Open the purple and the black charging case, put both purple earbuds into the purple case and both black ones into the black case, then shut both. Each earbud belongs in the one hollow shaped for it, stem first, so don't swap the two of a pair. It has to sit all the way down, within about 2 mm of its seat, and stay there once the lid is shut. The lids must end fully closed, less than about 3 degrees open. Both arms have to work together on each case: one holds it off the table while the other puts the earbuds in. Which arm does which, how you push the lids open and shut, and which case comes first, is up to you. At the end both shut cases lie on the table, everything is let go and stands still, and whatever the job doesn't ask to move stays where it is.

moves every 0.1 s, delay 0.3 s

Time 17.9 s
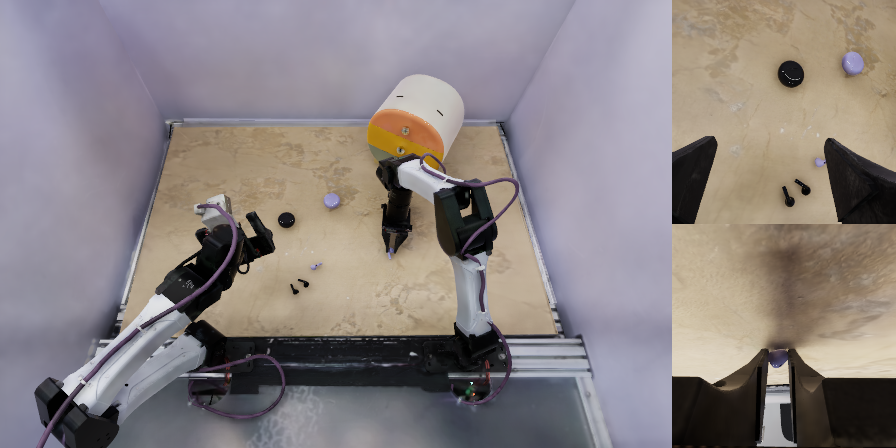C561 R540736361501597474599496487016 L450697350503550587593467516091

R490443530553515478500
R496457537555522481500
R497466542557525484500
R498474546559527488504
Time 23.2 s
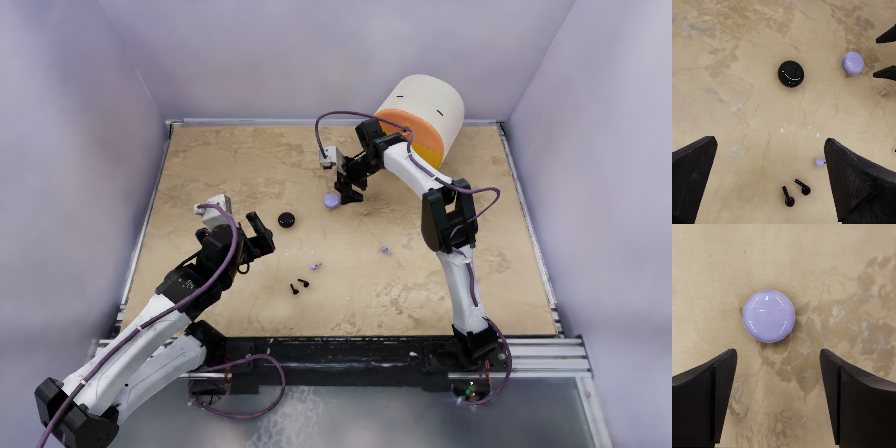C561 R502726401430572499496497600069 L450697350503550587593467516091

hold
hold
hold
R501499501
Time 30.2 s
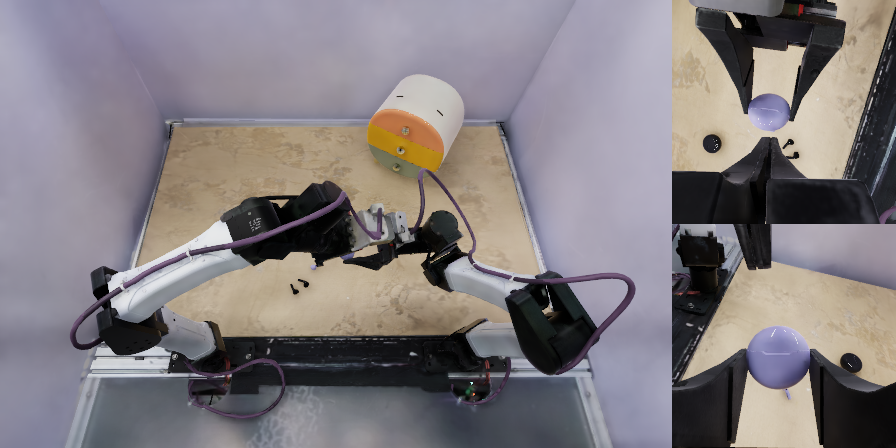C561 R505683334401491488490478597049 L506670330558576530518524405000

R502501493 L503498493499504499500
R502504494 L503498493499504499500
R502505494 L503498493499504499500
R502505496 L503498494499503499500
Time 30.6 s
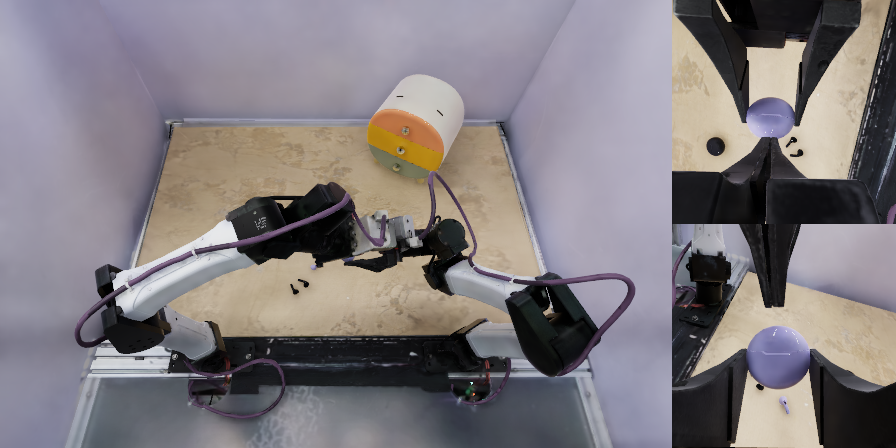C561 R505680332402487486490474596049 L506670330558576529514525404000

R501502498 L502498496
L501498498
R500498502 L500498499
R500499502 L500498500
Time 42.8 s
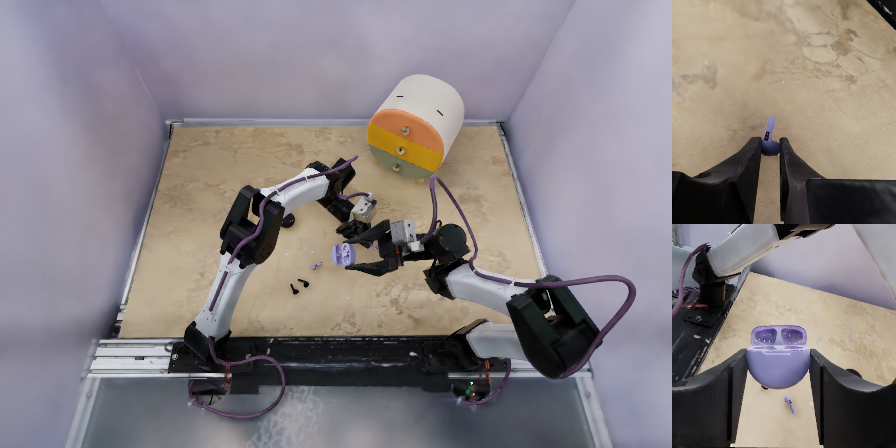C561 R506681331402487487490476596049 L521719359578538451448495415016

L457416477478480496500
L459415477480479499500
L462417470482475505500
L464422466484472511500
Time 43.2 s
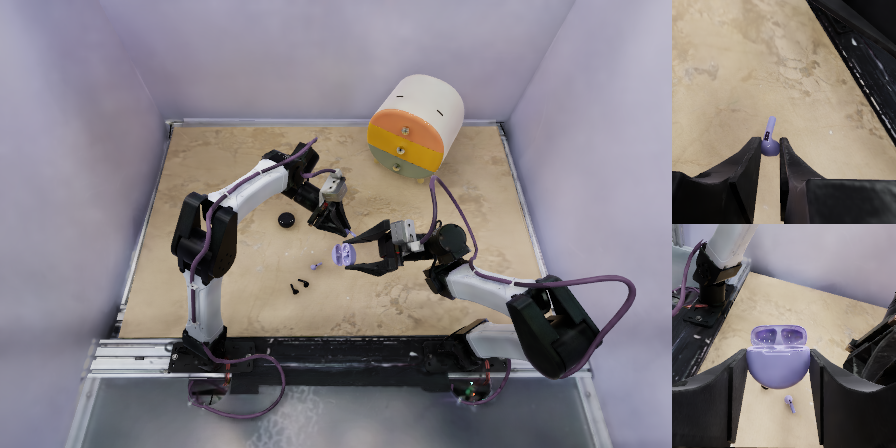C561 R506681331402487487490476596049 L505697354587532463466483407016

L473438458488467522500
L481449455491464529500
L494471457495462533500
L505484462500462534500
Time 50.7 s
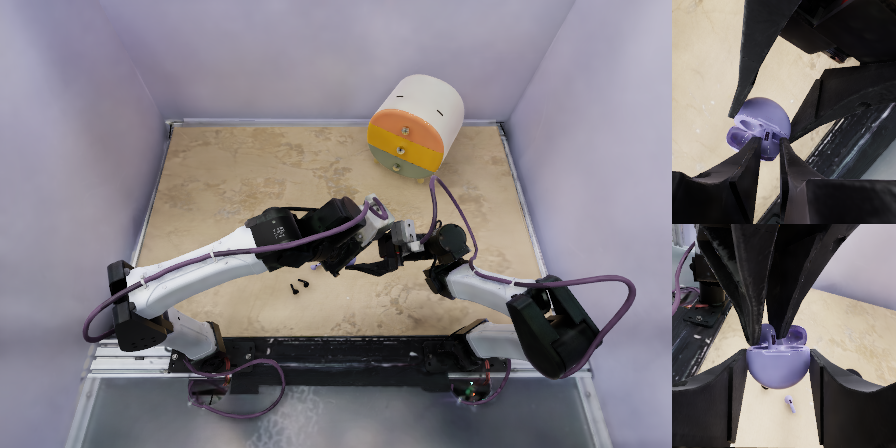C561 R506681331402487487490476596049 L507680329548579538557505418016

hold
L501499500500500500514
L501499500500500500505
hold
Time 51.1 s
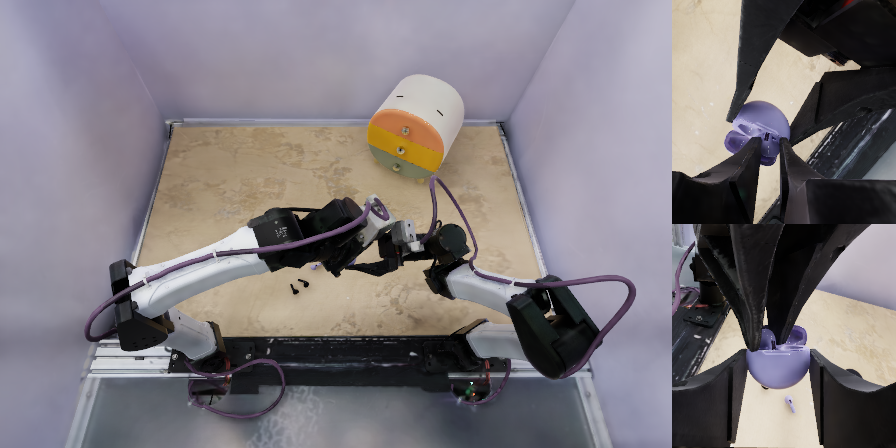C561 R506681331402487487490476596049 L507680329549579538557505418016

L501499500500500499494
hold
hold
hold
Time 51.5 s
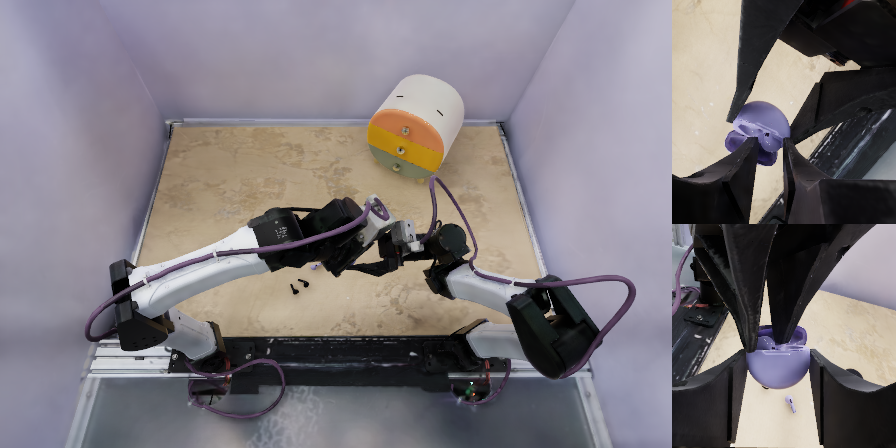C561 R506681331402487486490476596049 L507680329549579538556505418021

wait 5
L497493498
L494487495
L485478493501501500500
L476469491
L456481494503503498507
L438497497506505496507
L430527504507507493509
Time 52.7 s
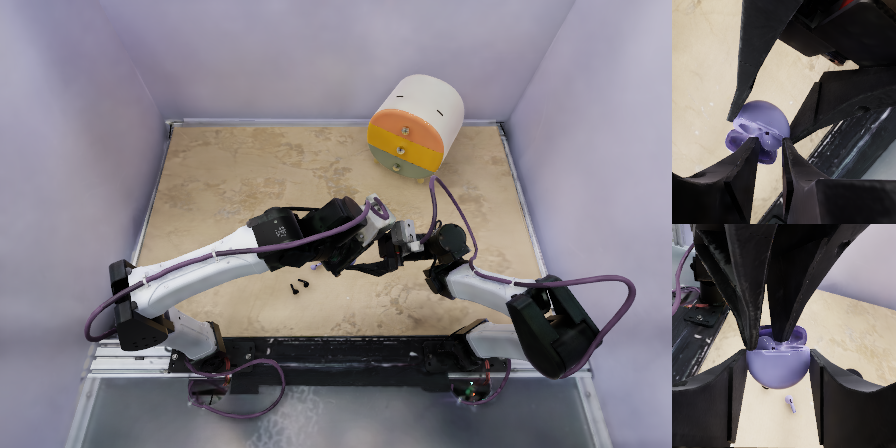C561 R506681331402487486490476596049 L507679329549579538556505418020

L438546510509509488500
L461558516510511483506
L479563520511513480500
L495561522512515477500
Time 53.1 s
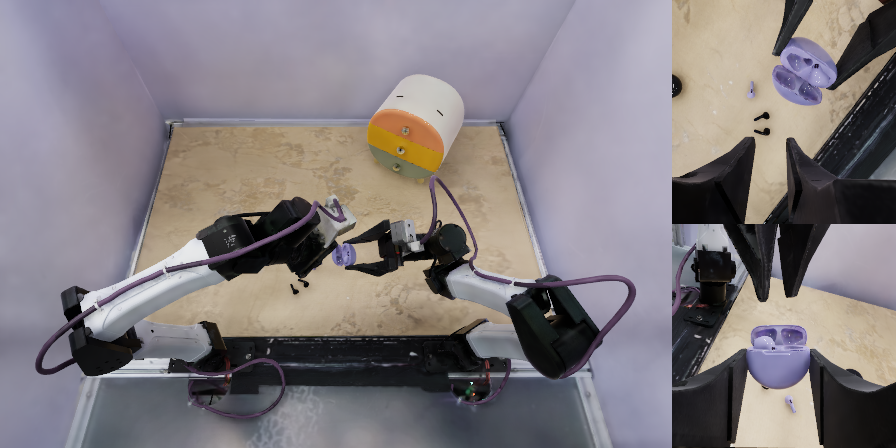C561 R506681330402487486490476596049 L484684330552574542557506418029

L504558524514515475500
L513546523514514475500
L519535523515513477500
L527515521515512481500
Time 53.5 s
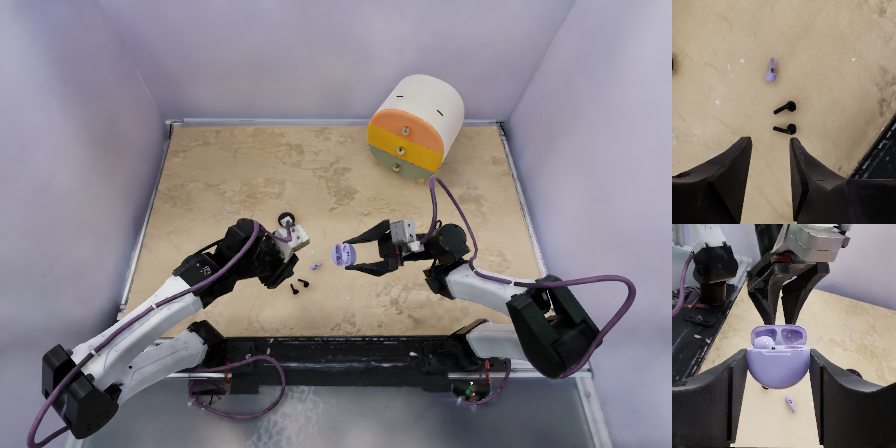C561 R506681331402487486490476596049 L473709335560567543558501418032

L530505519513510485500
L528495516512508489500
L526489514511506491500
L520489508508505493500
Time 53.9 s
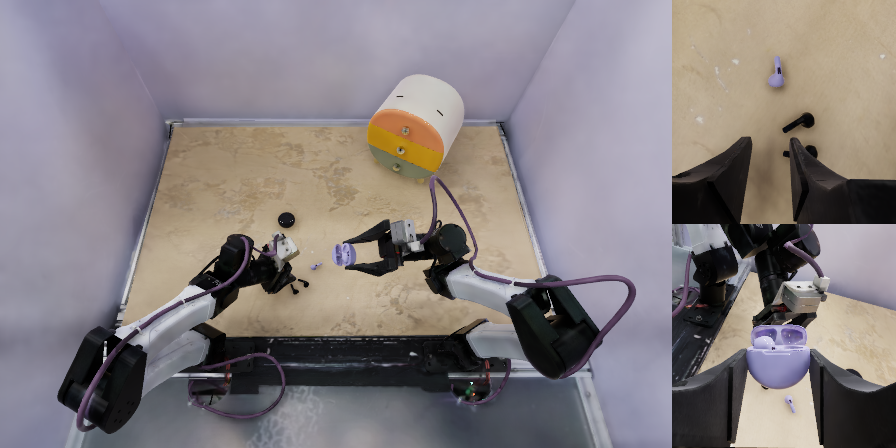C561 R506681331402487487490476596049 L473728340572555542553496415032

L514492501504504495500
L508494498502503496500
L506497496500502497500
L505500494498503498500
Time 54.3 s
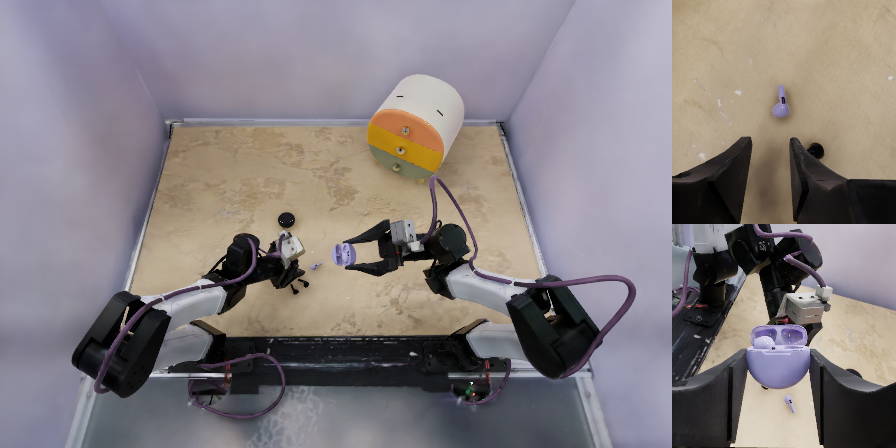C561 R506681331402487487490476596049 L479728345576547544550501413032

L505501493498503499500
L504501493498503499500
L503501494
L501502496
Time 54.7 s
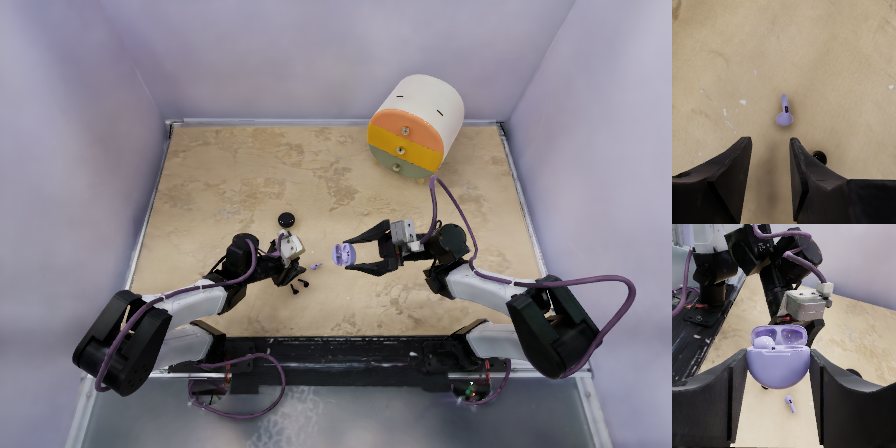C561 R506681331402487487490476596049 L479727346578544545550502413032

L500501498
hold
hold
hold
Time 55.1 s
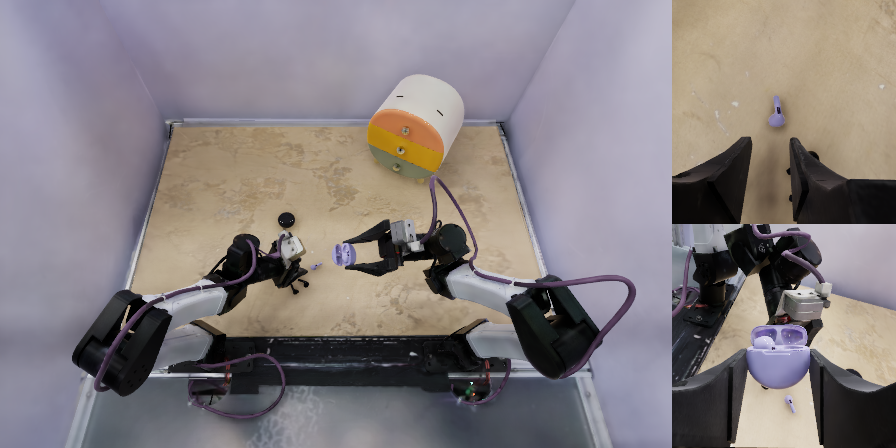C561 R506681331402487487490476596049 L480727344579544543548500412032

hold
L503504501
L506507503499502501500
L510511505500503501500
L513511509501504500500
L516503512504504498500
L517497515506504497500
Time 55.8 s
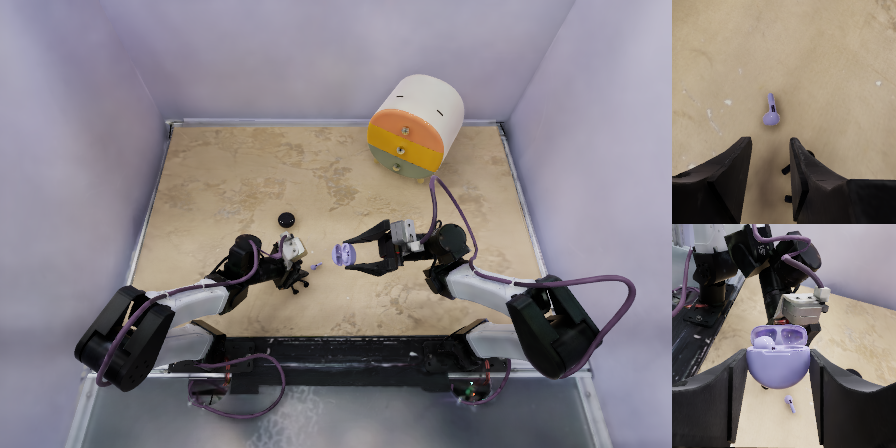C561 R506681331402487487490476596049 L481729343579546541547498412032

L515497513506503497500
L514497513506502498500
L513497513506502498500
L511499512504501499500
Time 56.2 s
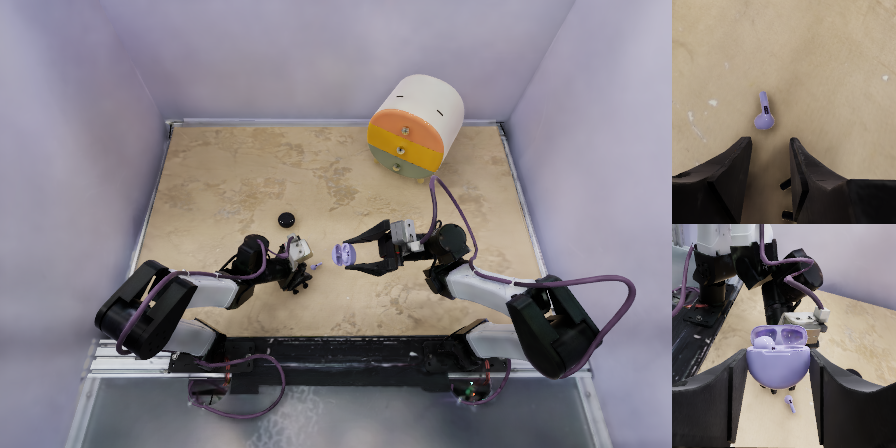C561 R506681331402487487490476596049 L484735344580547537544496410032

L507499510503500499500
L504499508
L502499506
L502499506
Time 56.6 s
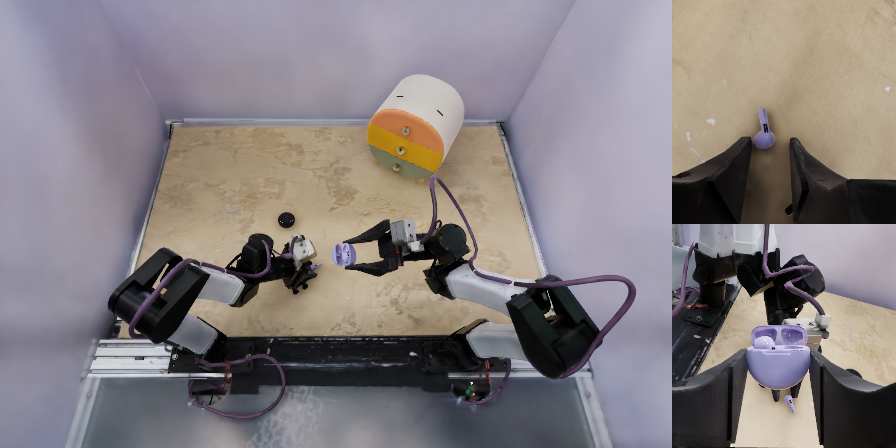C561 R506681331402487487490476596049 L487735346582545536542498409032

L502499506
L502499506
L501499505
L500499503
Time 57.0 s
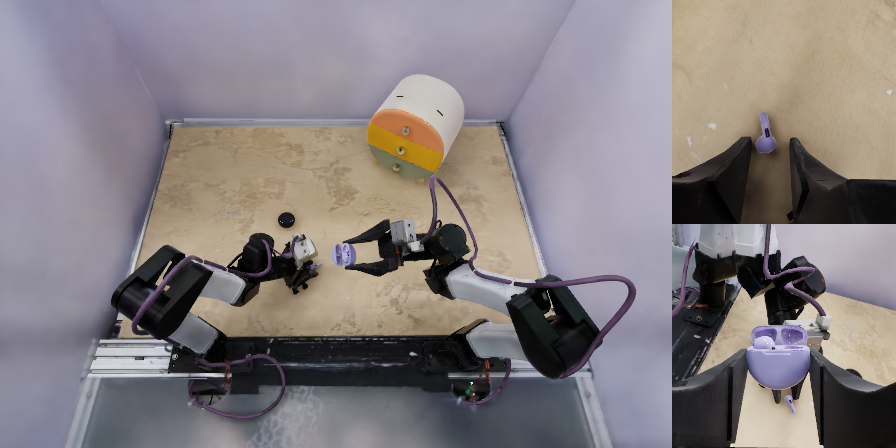C561 R506681331402487487490476596049 L487735346582544536541498409032

L499499503
L499499502
L499499502501499501494
L500499501501500501494
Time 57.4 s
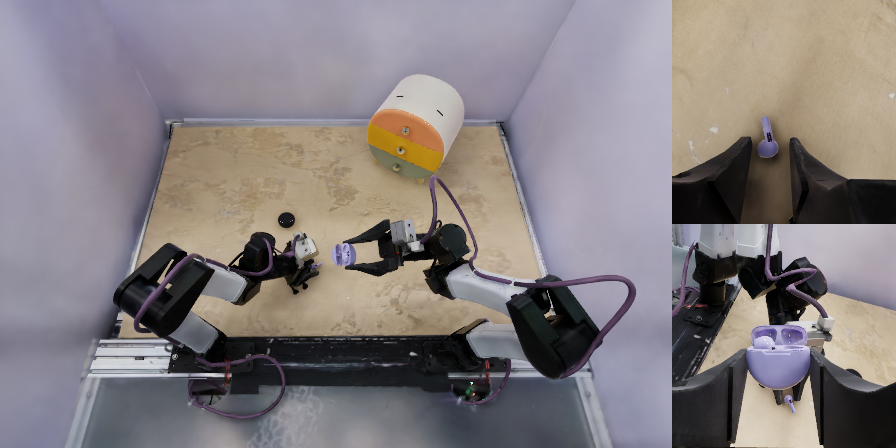C561 R506681331402487487490476596049 L488735347582544537541499409032

L500499501501500500495
hold
hold
hold
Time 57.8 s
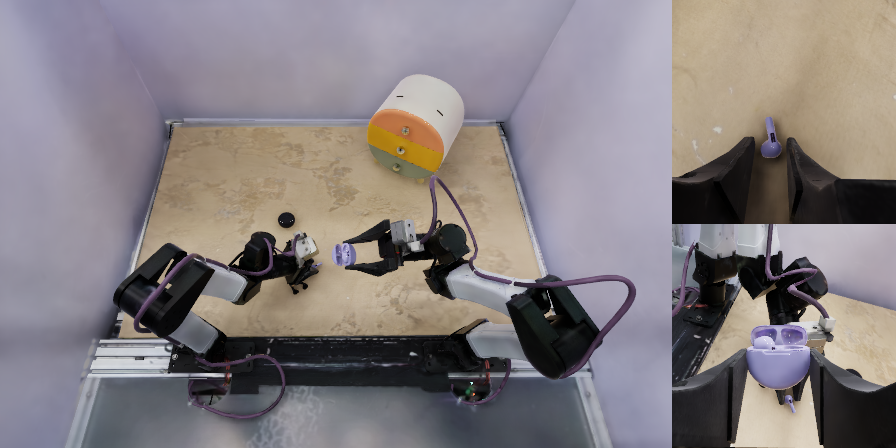C561 R506681331402487487490476596049 L488735348581544538542499409027

L500499499500500500494
L500499499501500500494
L500499499501500500488
L500499499500500500488
L499499500500500500490
L499499500500500500492
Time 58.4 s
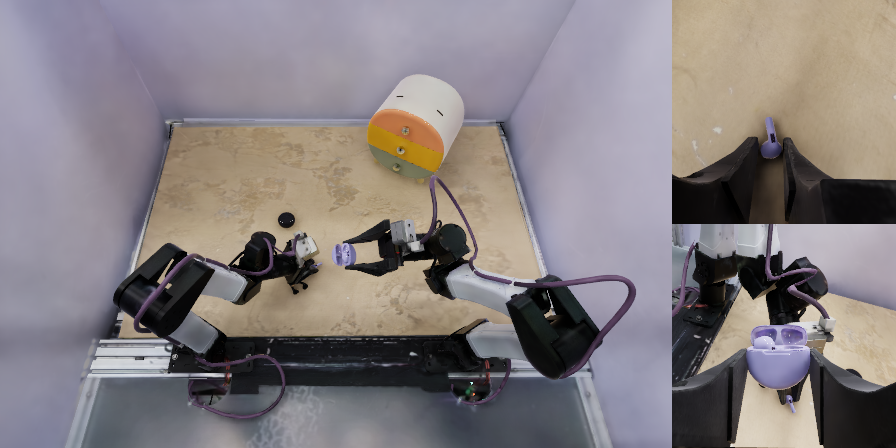C561 R506681331402487487490476596049 L488735347581544537542499409019

L499500500500500500495
L499500500500500500495
L499500500500500500504
hold
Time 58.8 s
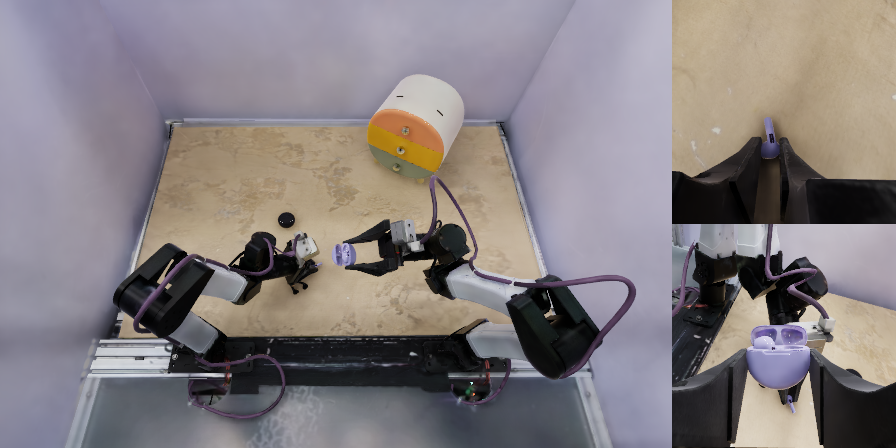C561 R506681331402487487490476596049 L488735347581544537542499409016

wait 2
L499493500502500500500
L498486501503501500500
L496465501510503501500
L493450502517506503500
L493433499524510508500
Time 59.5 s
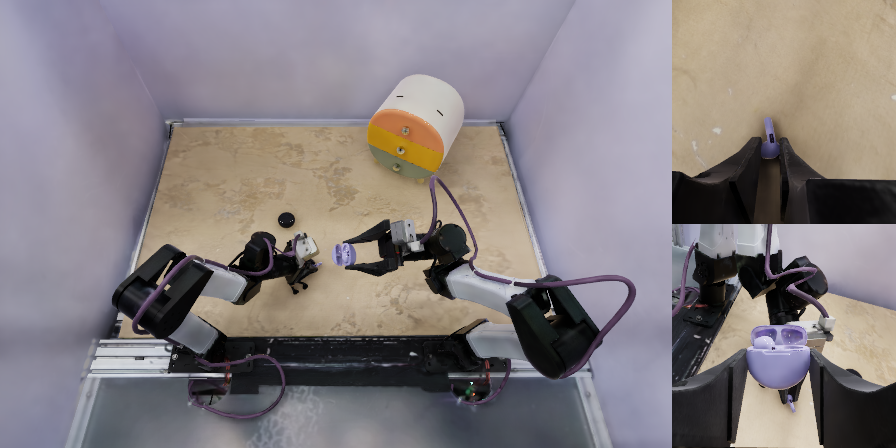C561 R506681331402487487490476596049 L488733347582544538542501409016

L493424499529512512500
L493425493529514520500
L492432489527513527500
L497441481521513536500
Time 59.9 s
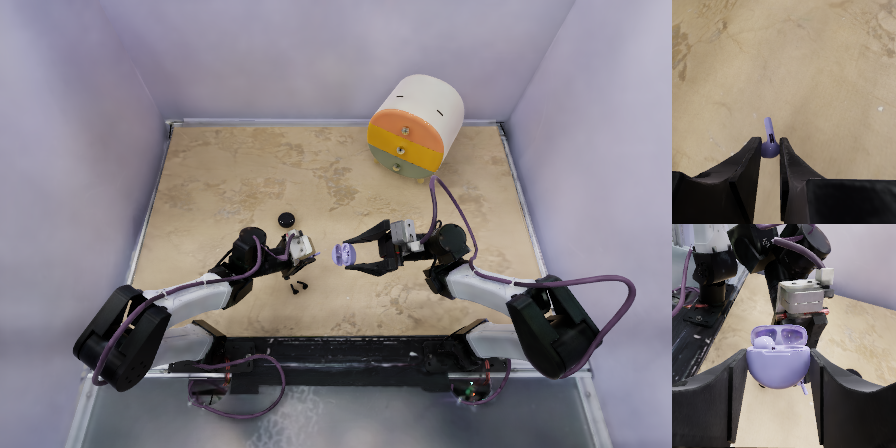C561 R506681331402487487490476596049 L487715348584535542537520409016

L498446478517512542500
L502455473509513549500
L503464471503513554500
L504484471494513555500
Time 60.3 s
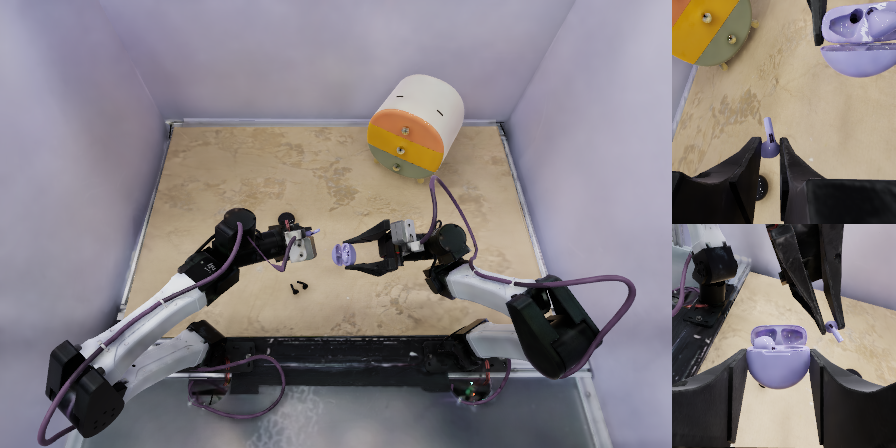C561 R506681331402487487490476596049 L489680345584536541514558420016

L503502471487512555500
L498522474483510549500
L496527473482509541500
L492528478486505528500
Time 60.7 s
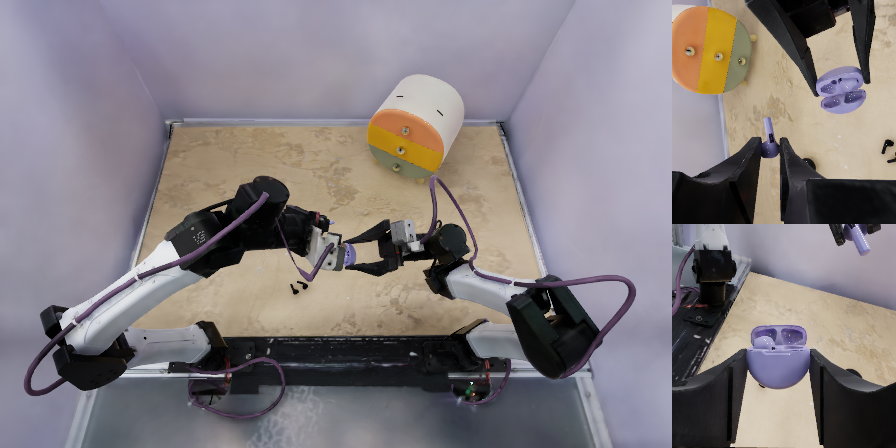C561 R506681331402487487490476596049 L499660337570565530476560424016

L495527484491503519500
L497526490494501512500
L503522495497500507500
L504520498498499506500
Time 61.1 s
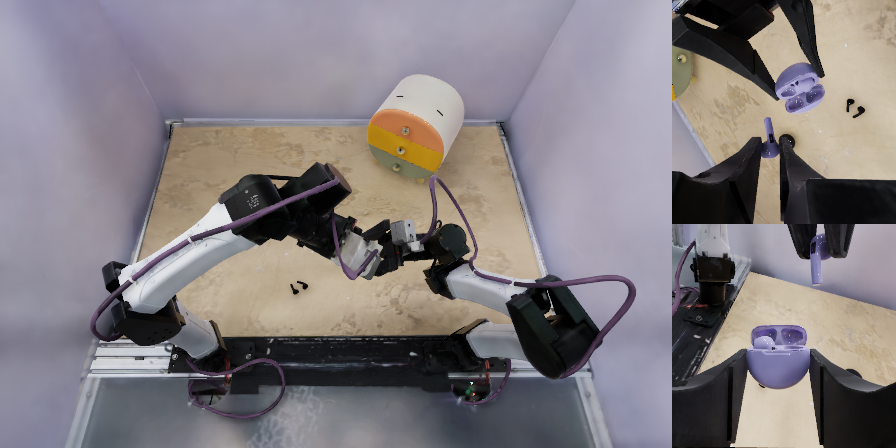C561 R506681331402487487490476596049 L501665332550585516456541420016

L505516500498499504500
L506510501
L506509502
L505509501499499502500
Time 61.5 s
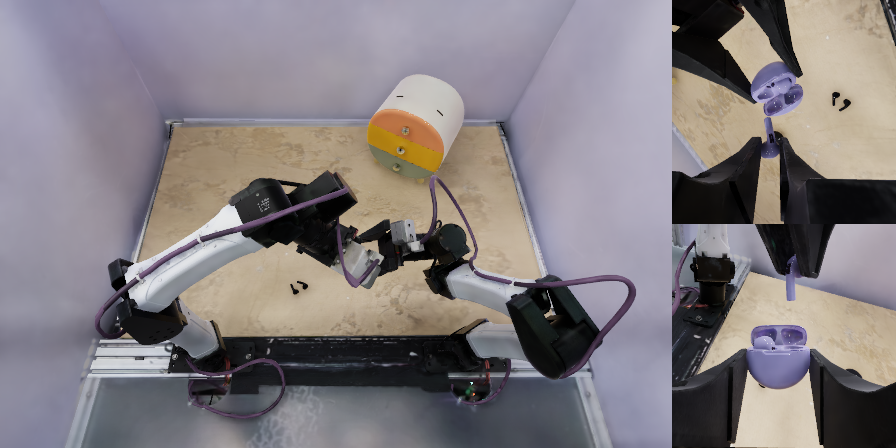C561 R506681331402487487490476596049 L500669329545588513452536420016

L505509501499499502500
L504508501499499503500
L504507501
L502504501
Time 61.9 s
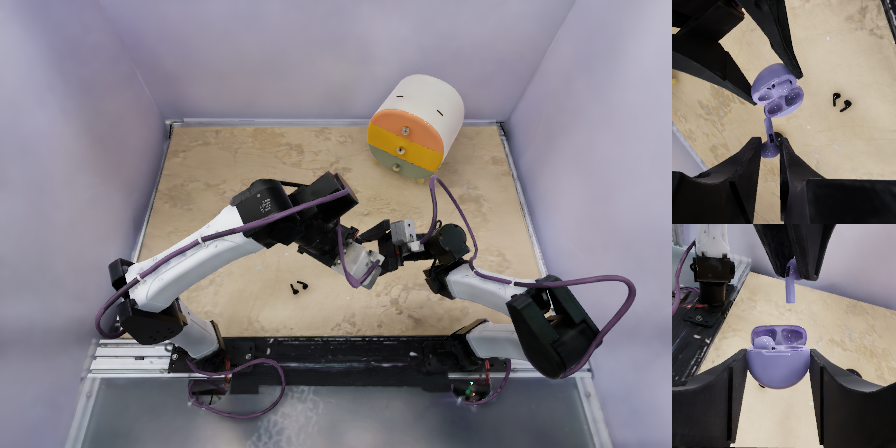C561 R506681331402487487490476596049 L501669329545588513452536420016

hold
L499496500
L499496500
L499496499
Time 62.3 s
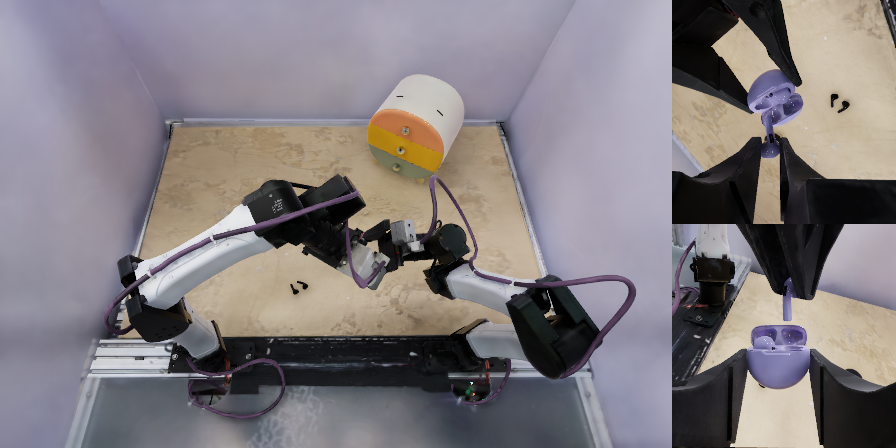C561 R506681331402487487490476596049 L502672330542590512451534419016

L499496499
L499496499
L499497499
L499497499
L499497499
L499497499
L499498500
L498499500
hold
L498499500
hold
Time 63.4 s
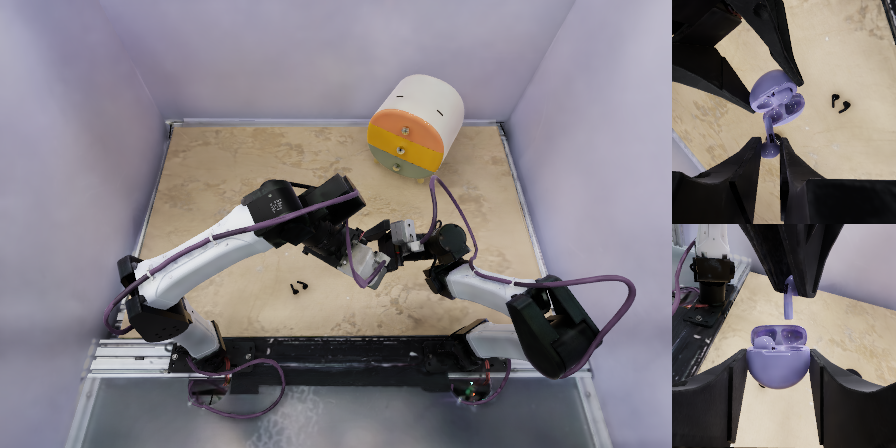C561 R506681331402487487490476596049 L502672330543590512451534420016

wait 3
L502503501
L504507502
L504508502
L506511503
L507513503
L509514504
L508513503
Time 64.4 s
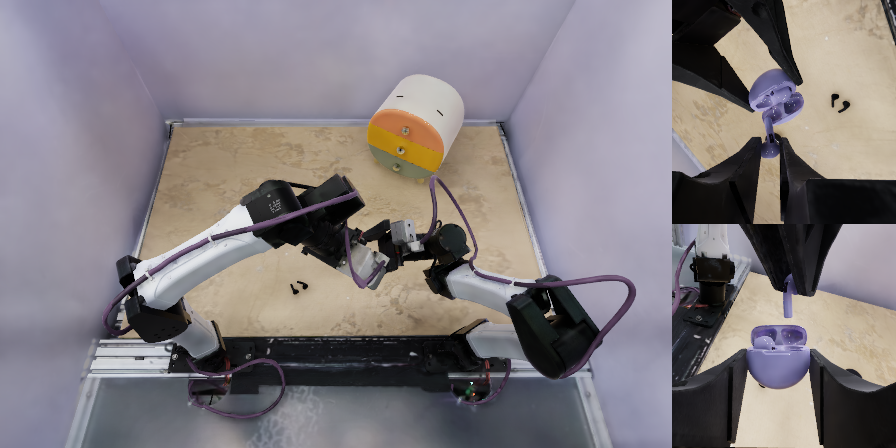C561 R506681331402487487490476596049 L502672330543590512451534420016

L509513503
L509514503
L508513503
L507512502
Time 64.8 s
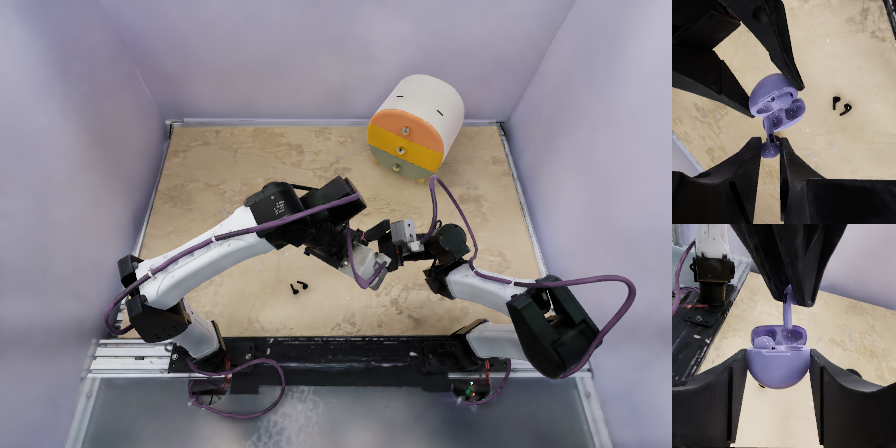C561 R506681331402487487490476596049 L503673330543589512452535420016

L506511502
L505511502
L505511501
L505511501
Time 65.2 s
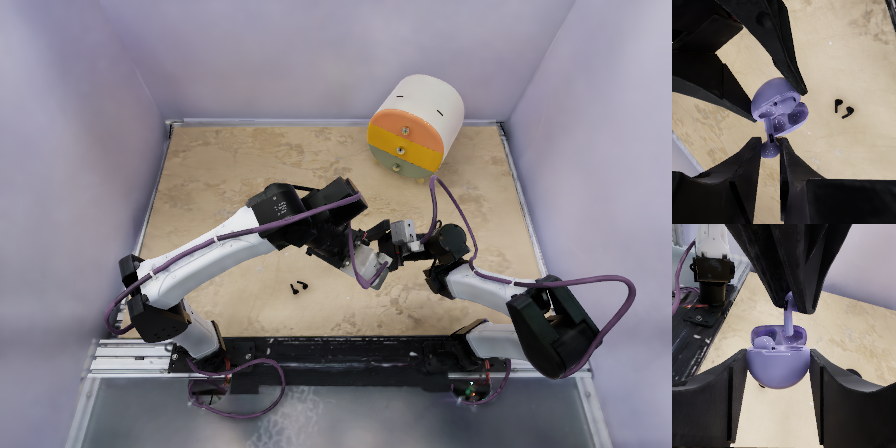C561 R506681331402487487490476596049 L504674331544589513452535420016

L504510501
L504508501
L503506501
L503505500
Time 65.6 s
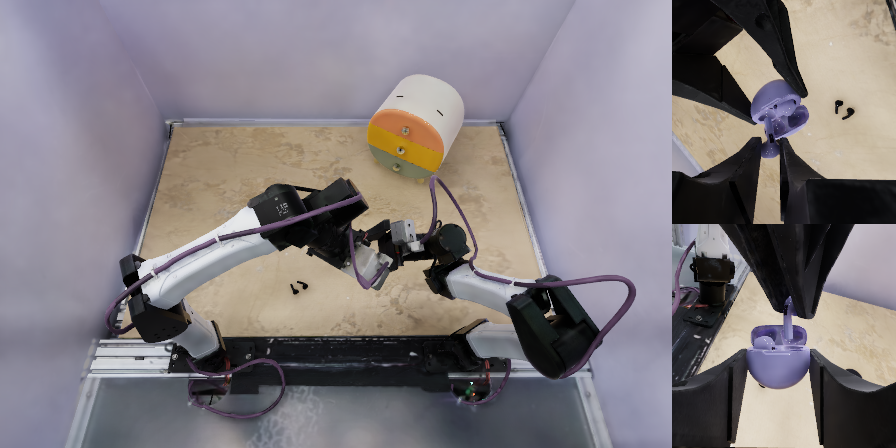C561 R506681331402487487490476596049 L504675331544589513452535420016

L501503500
hold
hold
hold
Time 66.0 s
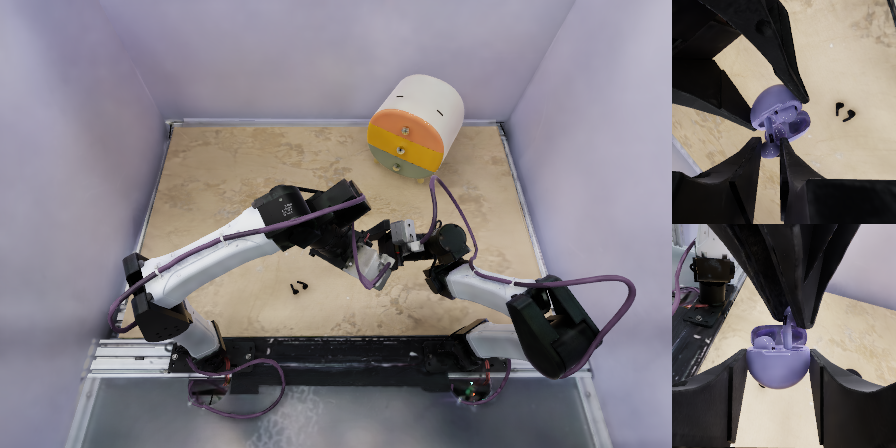C561 R506681331402487487490475596049 L505676331543589512452535420016

hold
L500500499500499499500
L501499499
L501500499
L502498499
L503498499
L503499500
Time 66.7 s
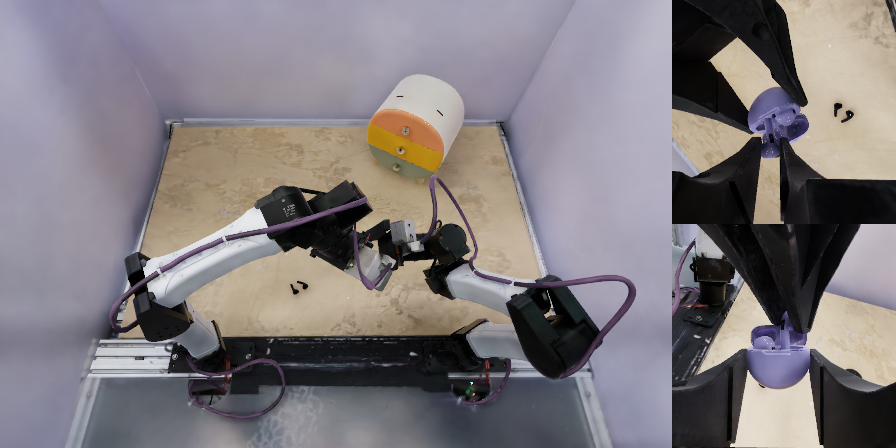C561 R506681331402487487490475596049 L505677331543590512452534419016

L504501501
L505503502
L505505502
L506506502
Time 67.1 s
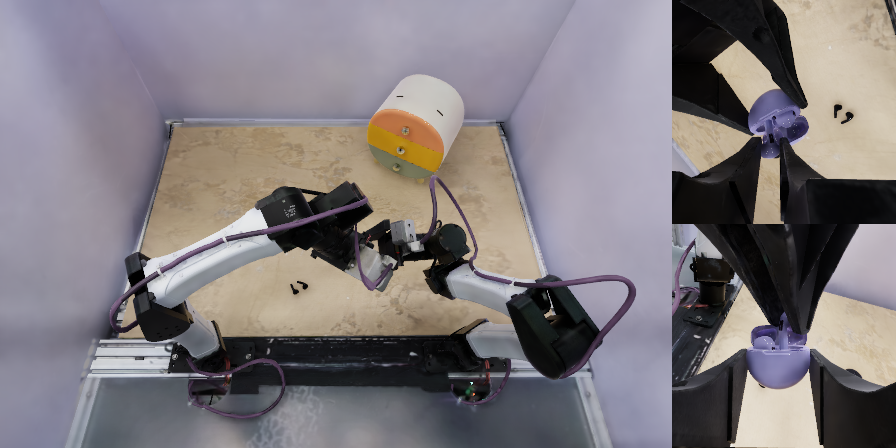C561 R506681331402487487490475596049 L505677331543589513452534419016

L506506503
L506506504
L505504503
L503503503
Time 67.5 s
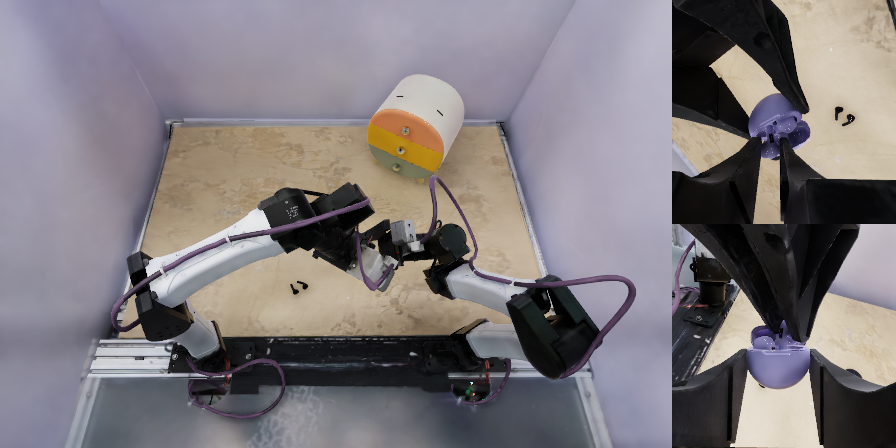C561 R506681331402487487490475596049 L506678331543589512452534419016

L502501502
L501500502
L501500502
L501500501
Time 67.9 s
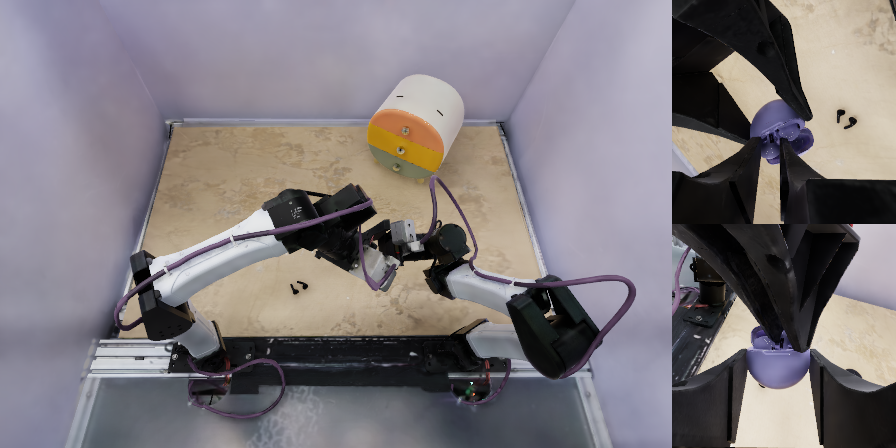C561 R506681331402487487490476596049 L507680332543589513452535419016

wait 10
L501500500500500499514
hold
hold
R499498501 L500500498499501500492
R499497500 L499500498499501500491
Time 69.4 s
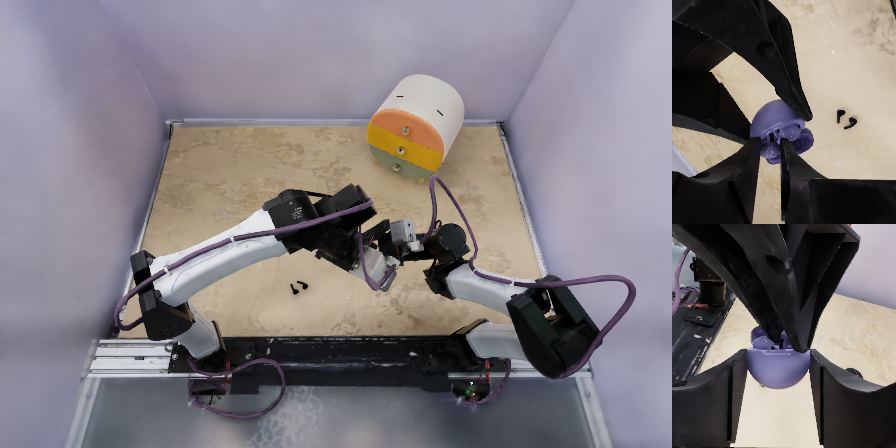C561 R506681331402487487490476597049 L507680332543589513453535419022

R499497500 L499500498499500500493
L499500498
L499500498
L499500498
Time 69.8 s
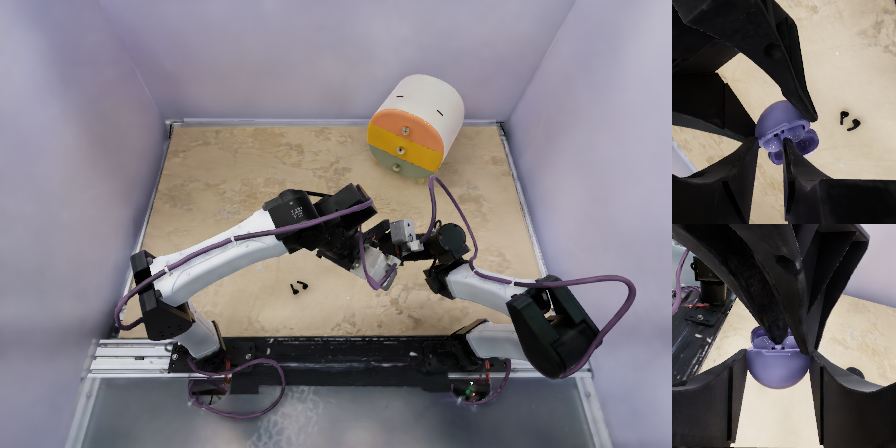C561 R506682331402487487490477597049 L508680332544589514453536419021

L499500498
L499500498
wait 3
L495493496
L491486494
L488481492
R501499501 L486476491
R502501502 L487479494
R501503502 L490482497
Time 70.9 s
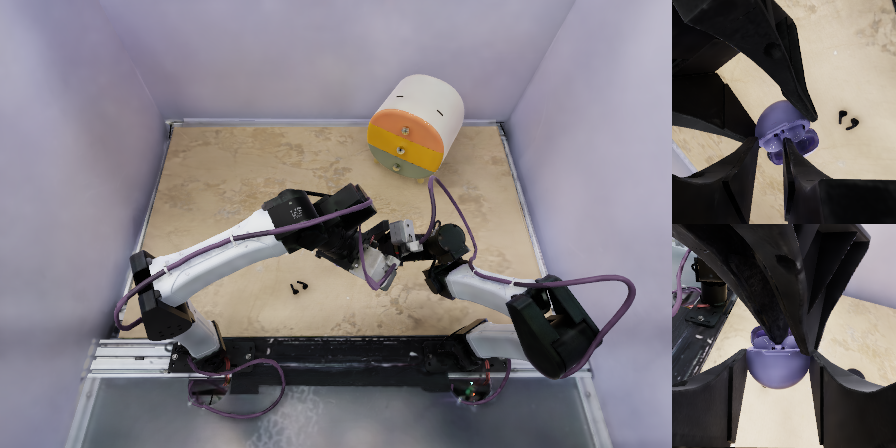C561 R505681330402487486490476596049 L507679332544589513452535419021

R501503501 L492486498
R501503500 L494487499
R501503500 L495486500503499499500
R500503499 L496486501503499498500
